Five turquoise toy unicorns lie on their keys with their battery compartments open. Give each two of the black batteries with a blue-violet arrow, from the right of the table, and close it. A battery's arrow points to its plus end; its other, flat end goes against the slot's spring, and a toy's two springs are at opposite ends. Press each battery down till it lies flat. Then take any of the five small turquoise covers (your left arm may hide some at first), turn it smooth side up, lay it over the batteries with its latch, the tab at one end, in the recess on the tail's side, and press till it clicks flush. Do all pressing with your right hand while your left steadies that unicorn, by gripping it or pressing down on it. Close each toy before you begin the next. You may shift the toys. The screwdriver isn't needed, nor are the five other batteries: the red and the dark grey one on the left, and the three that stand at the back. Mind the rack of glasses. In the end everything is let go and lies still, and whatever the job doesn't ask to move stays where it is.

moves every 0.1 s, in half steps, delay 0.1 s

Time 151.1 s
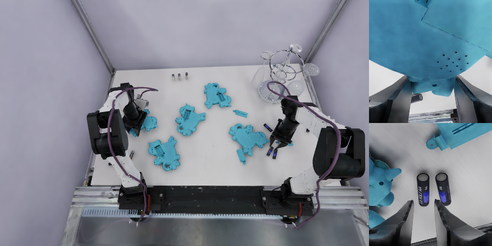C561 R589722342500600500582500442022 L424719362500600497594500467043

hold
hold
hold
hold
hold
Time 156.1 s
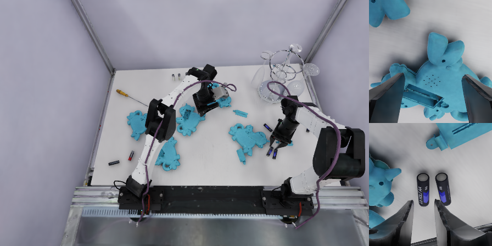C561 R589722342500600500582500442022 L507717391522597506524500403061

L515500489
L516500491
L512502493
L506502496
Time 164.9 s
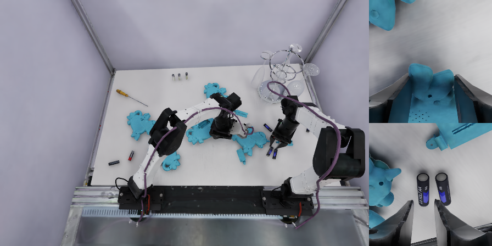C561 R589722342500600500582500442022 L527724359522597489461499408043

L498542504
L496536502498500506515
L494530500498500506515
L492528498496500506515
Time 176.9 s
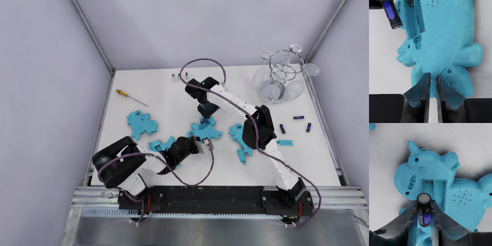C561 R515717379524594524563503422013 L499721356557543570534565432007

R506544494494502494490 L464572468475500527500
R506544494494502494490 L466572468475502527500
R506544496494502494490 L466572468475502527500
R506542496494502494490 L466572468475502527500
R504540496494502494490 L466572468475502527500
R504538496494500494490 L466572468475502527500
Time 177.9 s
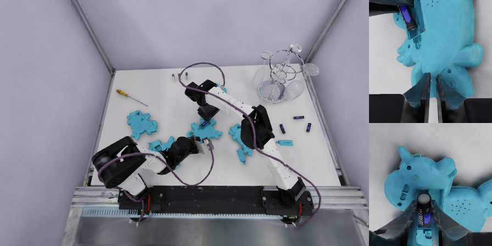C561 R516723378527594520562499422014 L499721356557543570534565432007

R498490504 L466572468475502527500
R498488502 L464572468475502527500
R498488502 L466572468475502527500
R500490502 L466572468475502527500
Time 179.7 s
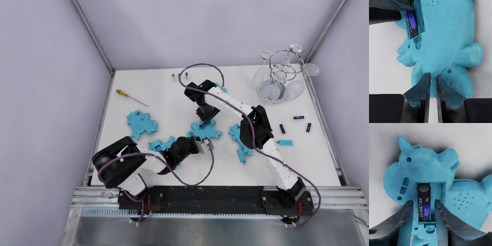C561 R514722377524595518562499422022 L499721356557543570534565432007

R505466512510500504500 L466572468475502527500
R509458514512500501500 L464572468475500527500
R509458514512500501500 L464572468475500527500
R509460514512500501500 L466572468475502527500
R507464512510500502500 L466572468475502525500
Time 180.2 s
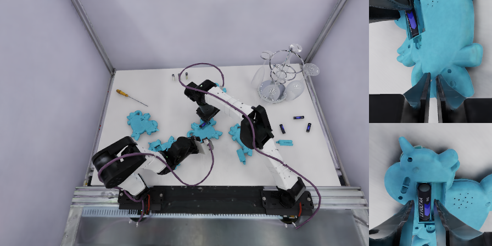C561 R514722377524595519562500422021 L499721356557543570534565432007

R506466510508500502500 L466572468475502525500
R506468508508500504500 L466572466475502527500
R506470508508500502486 L466572466475502527500
R506474508506500502486 L464574466475502527500
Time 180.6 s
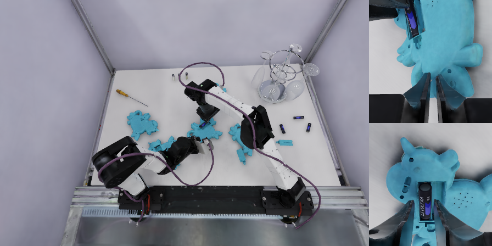C561 R514720377524595520562501422019 L499721356557543570534565432007

R506496506502500500490 L464572468475502527500
R506522500498500496500 L464572468475502527500
R506538496494500494500 L466572466475502527500
R506546496492500492500 L466572466475502527500
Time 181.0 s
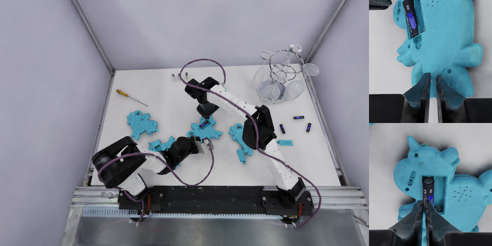C561 R514717378523595523562504422003 L499721356557543570534565432007

R504558490490500492500 L466572468475502527500
R499572484486500493500 L464572468475500527500
R503594478479500489500 L464572468475502527500
R507616472475500487500 L466572468475502527500
R510630465471500485500 L466572468475502527500
R512628459471500485500 L466572466475502527500
R508608464473500489500 L466572466475502527500
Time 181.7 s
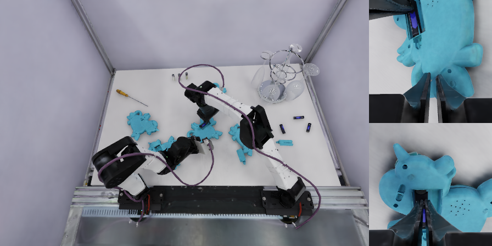C561 R515724377527594518562497422003 L499721356557543570534565432007

R508602466476500491500 L464572468475502527500
R508602466476500491500 L464572468475502527500
R506602466476500491500 L464570468475500527500
R508602464475500489500 L466570466475502527500
R508602464475500489500 L466570466475502527500
R508602464475500489500 L464570468475500527500
R508602466476500491500 L464570468475500527500
R505564476484500493500 L464570468475500527500
R503528486490500496500 L464570468475502527500
R502492496496500500500 L466570468475502525500
R498456508504500502500 L466570468475502527500
R504436502502500502500 L466570466475502527500
R510422498500498502500 L466570466475502527500
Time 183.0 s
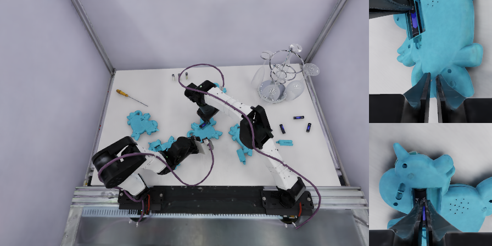C561 R515721377527594519562498422003 L499721356557543570534565432007

R531436480494496502500 L464570468475500527500
R545446472492494502500 L464570468475500527500
R556460463490490502533 L464570468475500527500
R558474465492490506533 L466570468475502525500
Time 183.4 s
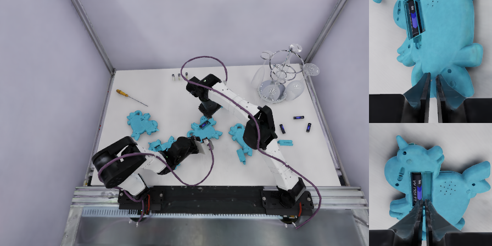C561 R518710375526594520563499423007 L499721356557543570534565432007

R560496461490488508524 L466570468475502525500
R560510457489488511500 L466570468475502525500
R570514451489484513500 L466570466475502527500
R579514444489482515500 L466570466475502527500
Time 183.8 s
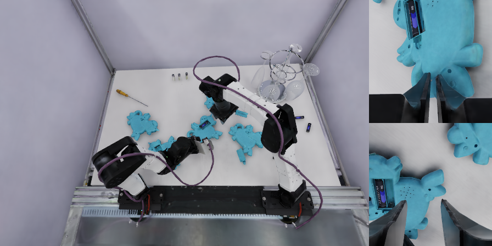C561 R532706368526595517565496425036 L499721356557543570534565432007

R599512431489478515500 L466570466475502527500
R608510425491476516500 L464570468475500527500
R618510422491474516500 L464570468475500527500
R624512422491470514500 L464570468475500527500
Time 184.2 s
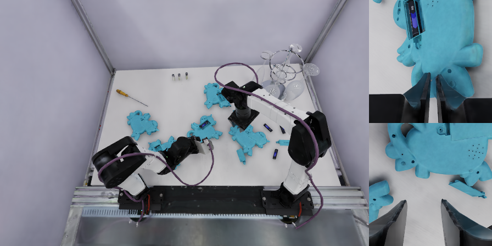C561 R552706356523596514570494429036 L499721356557543570534565432007

R629514436493468514500 L466570468475502525500
R633518443493464514500 L466570468475502525500
R638518465495462512500 L466570468475502527500
R641518479497460512500 L466570468475502527500
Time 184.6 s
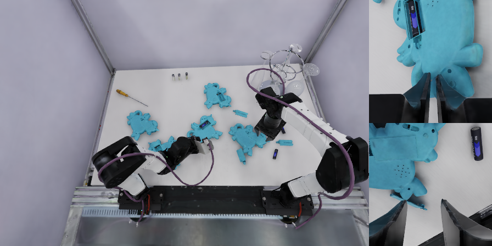C561 R577704344518597514574496433036 L499721356557543570534565432007

R644518497498458510500 L466570468475502527500
R645520507500458510500 L466570468475502527500
R647522523504460508500 L466570468475502525500
R648526535508460508500 L466570466475502527500
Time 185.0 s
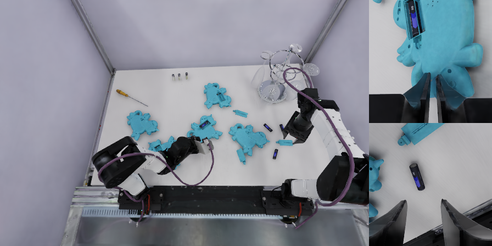C561 R603704341516598515578497438036 L499721356557543570534565432007

R640540569510464506500 L466570468475502527500
R635546604514466503500 L468570466475502525500
R611554635518468501500 L466570468475502527500
R591562644520472499500 L466570468475502527500
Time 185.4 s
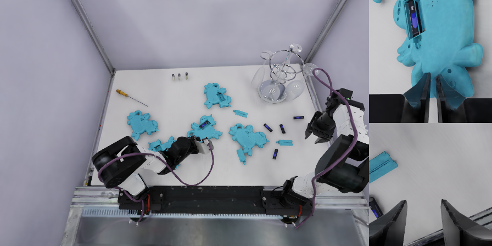C561 R626708345515598515582496444036 L499721356557543570534565432007

R567562635516478501500 L466570468475502527500
R556562625514484501500 L466570468475502527500
R543552608512488503500 L466570468475502527500
R535546592512490505500 L466570468475502527500
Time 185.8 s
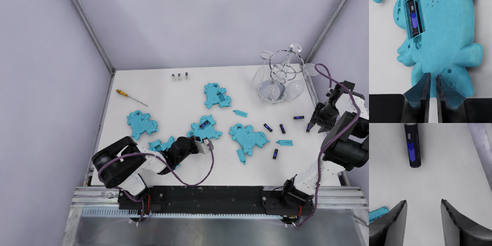C561 R637716360515597518587496450036 L499721356557543570534565432007

R519534565510492506500 L466570468475502527500
R508524548510492506500 L466570466475502525500
R500520534508494506500 L466570468475502527500
R499518530508494506500 L466570468475502527500
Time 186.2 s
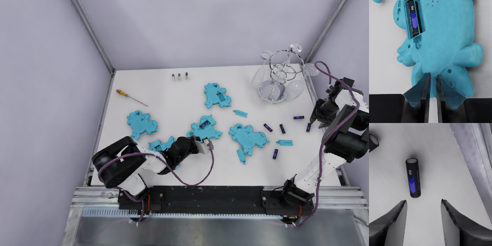C561 R641719366515597519587496451036 L499721356557543570534565432007

R499518530508494508500 L466570466475502527500
R500518532508494508500 L466570466475502527500
R499518528508494506500 L466570468475502527500
R497514518506496504500 L464570468475500527500
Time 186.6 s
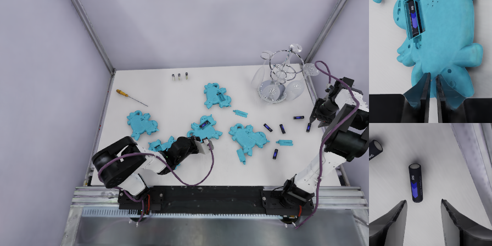C561 R641720368514597521588498452036 L499721356557543570534565432007

R498506508 L464570468475500527500
L466570468475502527500
R498502496 L464570468475502527500
R498502494 L464570468475502527500
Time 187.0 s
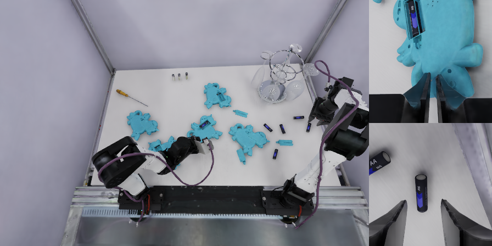C561 R641721371512596524588500453036 L499721356557543570534565432007

R498504494 L466570468475502527500
R500502494 L466570466475502527500
R498504494 L466570466475502527500
R498504494 L466570468475502525500
R498502494 L464570468475500527500
R498502494 L466570468475502527500
R498504494 L466570466475502527500
R498502494 L464570468475500527500
R498502494 L466570468475502527500
R498502496 L464570468475500527500
R496502496 L464570468475500527500
R498502496 L464570468475500527500
R498502496 L466570468475502525500
L466570468475502525500
L466570468475502525500
L466570466475502527500
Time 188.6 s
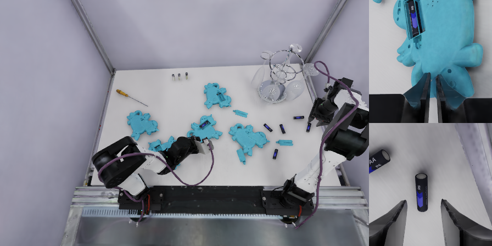C561 R641722370512597523588501453036 L499721356557543570534565432007

R498510506 L466570466475502527500
R499524514500498500500 L466570466475502527500
R499532514 L464570468475500527500
R499538514 L464570468475500527500
R499534514 L464570468475500527500
R501528514 L466570468475502525500
R501522516 L466570468475502525500
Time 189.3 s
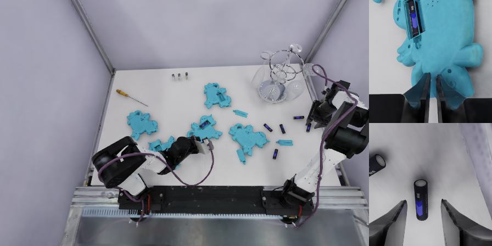C561 R640726370511597521588501453036 L499721356557543570534565432007

R501518516 L464570468475502527500
R501514516 L466570466475502527500
R501510516 L466570466475502527500
R501508514 L466570466475502527500
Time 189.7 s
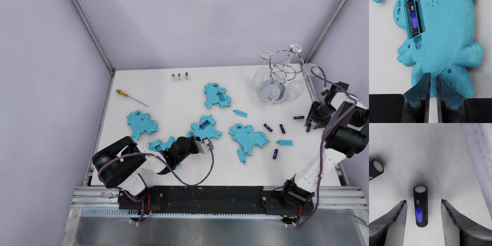C561 R641728370511597522588501453036 L499721356557543570534565432007

R499508514 L464570468475500527500
R499506512 L464570468475500527500
R499506512 L464570468475500527500
R498504508 L466570468475502525500
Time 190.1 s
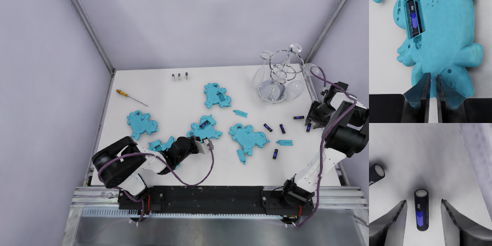C561 R641729371511597523589501454036 L499721356557543570534565432007

R500500504 L466570468475502527500
L464570468475502527500
L466570468475502527500
L466570468475502527500
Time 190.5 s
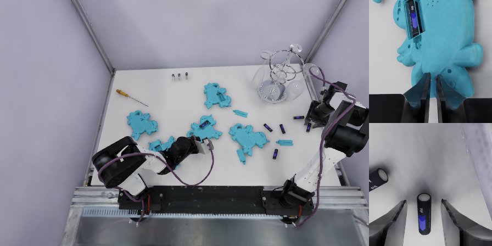C561 R641729372512596524589501454036 L499721356557543570534565432007

L466570466475502527500
R500500500498500500464 L466570468475502525500
R500500500498500500464 L466570468475502527500
R500500500498500500477 L466570468475502527500
R500498500498500500488 L468570466475502527500
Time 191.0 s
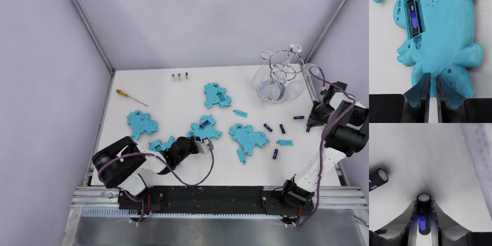C561 R641729372512596524589501454013 L499721356557543570534565432007

R500500500498500500488 L466570468475502527500
R500498500498500500488 L464570468475502527500
R489486479 L464570468475500527500
R478472459496500502490 L466570468475502527500
R458450426494494502490 L466570466475502525500
R443428401494488504490 L464570468475500527500
R433404389498458506490 L466570468475502527500
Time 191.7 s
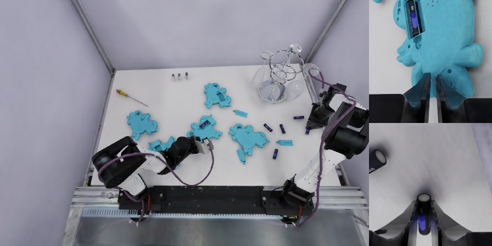C561 R637728366510597520589501455013 L499721356557543570534565432007

R429392389502430508490 L466570468475502527500
R409404392502410510490 L464570468475500525500
R387420391501400512490 L466570468475502527500
R357448411501398514490 L466570468475502527500
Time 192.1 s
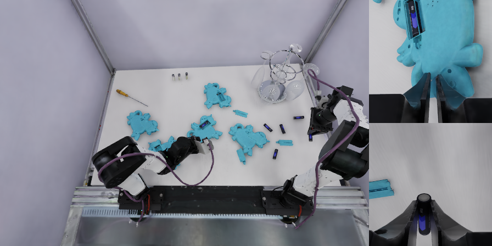C561 R627713352503597524598501480013 L499721356557543570534565432007

R335468434501396514490 L466570468475502527500
R322488455503396516490 L466570468475502527500
R322500467505398516490 L466570468475502527500
R324504473507400518490 L466570468475502527500
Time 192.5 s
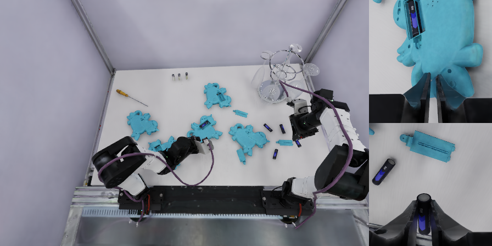C561 R603707344487597522595505532013 L499721356557543570534565432007

R325502480509402518490 L466570466475502527500
R325502492511400519490 L466570466475502527500
R326502504511400521490 L466570468475502527500
R331504526511400523490 L464570468475500527500
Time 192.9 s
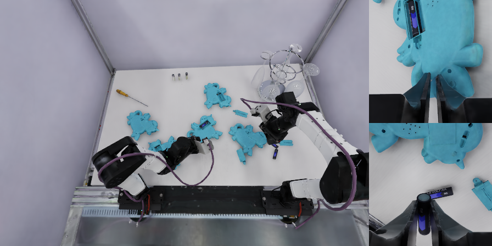C561 R576708341472595511564510576013 L499721356557543570534565432007

R332500550513400525490 L464570468475502527500
R333490574518400531490 L466570468475502527500
R334486578520400535490 L464570468475500527500
R337486574516400537490 L466570466475502527500
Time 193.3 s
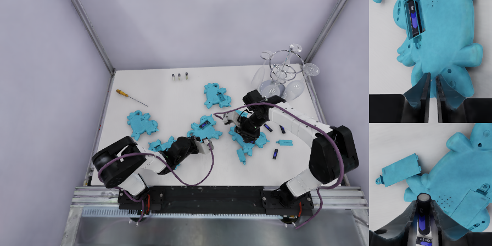C561 R551711347463593495519513597013 L499721356557543570534565432007

R341488566512400537490 L466570468475502527500
R347488558508404536490 L464570468475500527500
R352488549506406536490 L464570468475500527500
R376490536504420532490 L466570468475502527500
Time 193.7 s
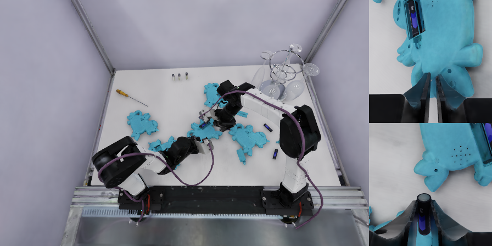C561 R526713361456588482471505596013 L499721356557543570534565432007

R397492527501434528490 L466570468475502527500
R431500513499454522490 L464570468475502527500
R450508508497466518490 L466570468475502527500
R474502495495478514490 L466570468475502527500
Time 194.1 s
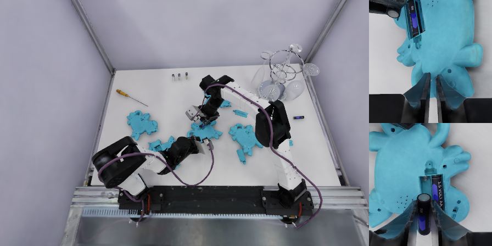C561 R510716370455585473444497583013 L499721356557543570534565432007

R483492489495486512490 L466570468475502525500
R489482485494492510490 L466570468475502527500
R489476487494494510490 L466570468475502527500
R491476486494496510490 L468570466475502527500
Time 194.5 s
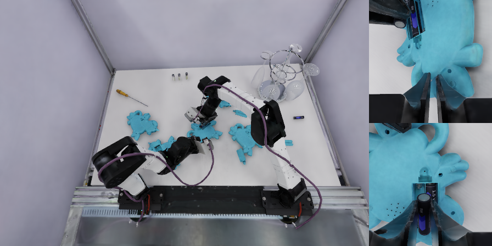C561 R508719370456584470439497579013 L499721356557543570534565432007

R489476489494496510490 L466570466475502527500
R492480490496498508490 L466570468475502527500
R494482494498498506490 L464570468475500527500
R498486498 L464570468475500527500
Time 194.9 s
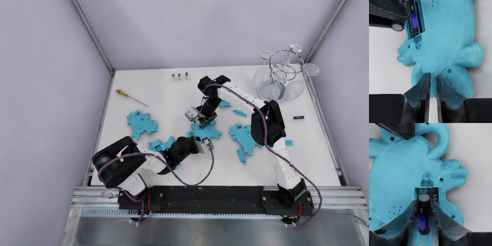C561 R507717369454582467438497578013 L499721356557543570534565432007

R500488500 L466570468475502527500
R500490502 L466570468475502525500
R500492502 L464570468475502527500
R500492504 L466570468475502527500
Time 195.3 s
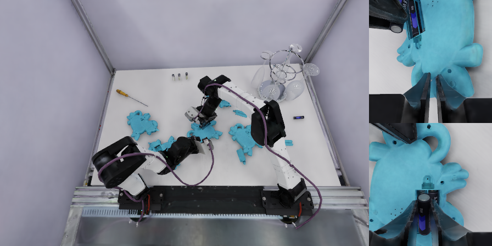C561 R507716368453581466438497578013 L499721356557543570534565432007

R500492504 L466570466475502527500
R500494504 L466570466475502527500
R500494502 L466570468475502527500
R500494502 L464570468475502527500
R500494502 L466570468475502527500
R500496502 L466570466475502527500
L466570466475502525500
L466570468475502527500
L464570468475502527500
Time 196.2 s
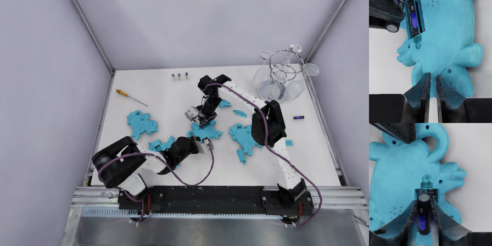C561 R507715368452581466438496578014 L499721356557543570534565432007

L466570468475502527500
L466570468475502525500
L466570466475502527500
R504512502498502498490 L466570466475502527500
R506522500496500496490 L468570466475502525500
R506530498494500494490 L466570468475502527500
R508538498492500492490 L464570468475502527500
R506542498492500492490 L464570468475502527500
R508546498492502492490 L466570468475502527500
R508546498492502492490 L466570466475502527500
R508546498492500492490 L466570466475502527500
R508546496490500492490 L466570468475502527500
R508544496490500492490 L464570468475502527500
R508544496492500492490 L466570468475502527500
R508542498492502492490 L466570466475502527500
R506536498494502494490 L466570466475502527500
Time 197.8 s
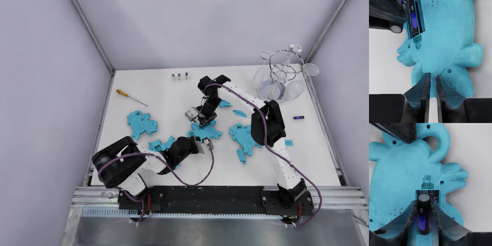C561 R507717368453581465438497578014 L499721356557543570534565432007

R506524500496502496490 L466570468475502527500
R504510502 L464570468475500527500
R504504502 L464570468475502527500
R504502500 L464570468475502527500
